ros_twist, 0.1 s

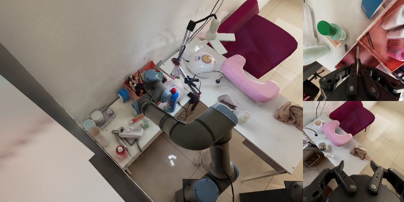R 379 -365 417, 46 0 -89, -1 -100 0, 87. L 572 584 75, 0 0 -100, 100 -4 0, 6. Camera -54 558 1281, 46 2 -89, 2 -100 -1

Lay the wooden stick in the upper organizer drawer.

right_twist: {linear: {x: 0.000, y: 0.000, z: 0.000}, angular: {x: 0.00, y: 0.00, z: 0.00}}
right_gripper: {position: 0.087}
left_twist: {linear: {x: -0.002, y: 0.001, z: -0.020}, angular: {x: 0.00, y: 0.00, z: 0.00}}
left_gripper: {position: 0.007}
